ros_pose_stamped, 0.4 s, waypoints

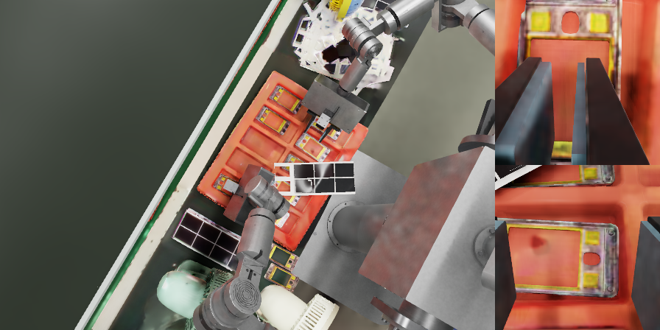R 315 -141 122, 4 64 -77, 100 -6 0, 40. L 436 108 88, 44 2 -90, 5 -100 1, 7. Camera 360 141 1268, 6 -9 -99, -87 -50 -1
right_pose: {position: {x: 0.3146, y: -0.1409, z: 0.1219}, orientation: {x: -0.684, y: -0.646, z: -0.246, w: 0.232}}
right_gripper: {position: 0.0400}
left_pose: {position: {x: 0.4361, y: 0.1077, z: 0.0884}, orientation: {x: -0.973, y: -0.026, z: -0.228, w: 0.003}}
left_gripper: {position: 0.0073}

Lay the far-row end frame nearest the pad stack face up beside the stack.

right_pose: {position: {x: 0.3144, y: -0.1421, z: 0.1195}, orientation: {x: -0.684, y: -0.647, z: -0.246, w: 0.232}}
right_gripper: {position: 0.0404}
left_pose: {position: {x: 0.4407, y: 0.1077, z: 0.0701}, orientation: {x: -0.974, y: -0.025, z: -0.227, w: 0.003}}
left_gripper: {position: 0.0068}
